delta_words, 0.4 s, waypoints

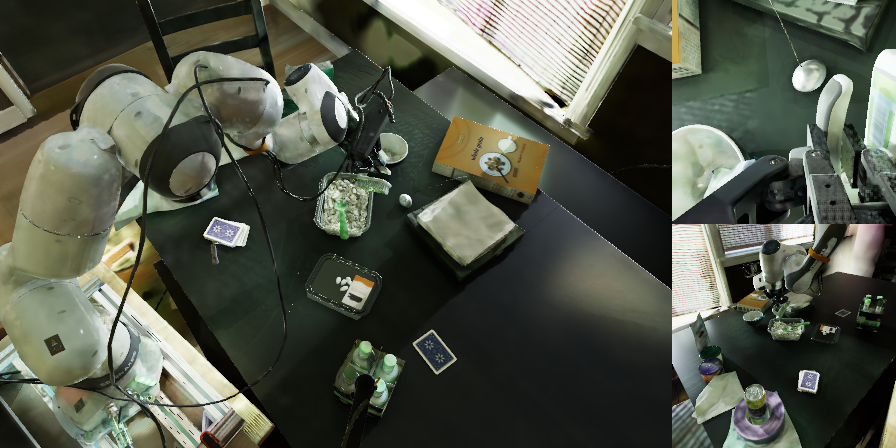R 101 931 753, 53 85 -1, -47 28 -84, 14. Camera 1086, 0 85 53, 100 0 0

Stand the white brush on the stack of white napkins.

R right 75 up 29 near 37 tipaway 16 cw 18 tipright 20 close 14
